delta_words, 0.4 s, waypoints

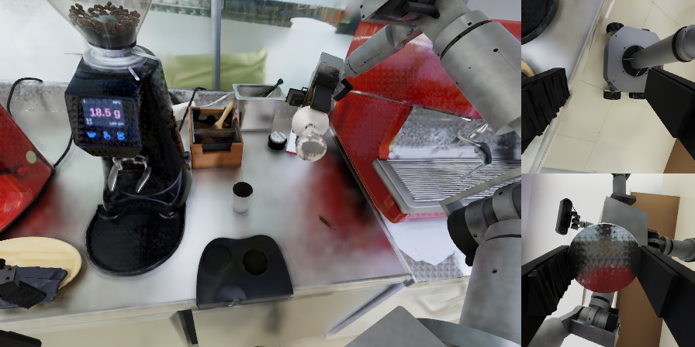R 114 216 338, -25 -9 -96, -12 99 -7, 57. L -280 449 99, 41 91 -4, 50 -26 -82, 72. Base. Head -30 48. Camera 574, 10 71 70, 99 -14 0

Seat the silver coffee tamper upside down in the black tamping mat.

R right 0 tipaway 0 close 42 L right 114 up 37 near 9 tipaway 7 cw 17 tipright 7 B500500498 E500500
